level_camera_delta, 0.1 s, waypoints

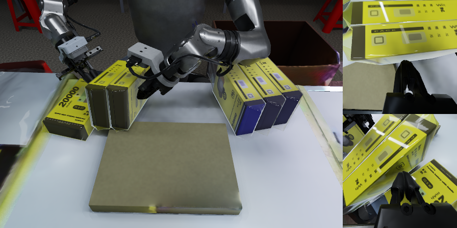R -177 347 428, 60 63 -50, -72 15 -68, 0. L -72 352 401, -64 76 13, 36 15 92, 0. Camera 433, 0 72 69, 100 0 0

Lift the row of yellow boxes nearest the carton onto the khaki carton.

R519488506496495493500 L489490517499509506500
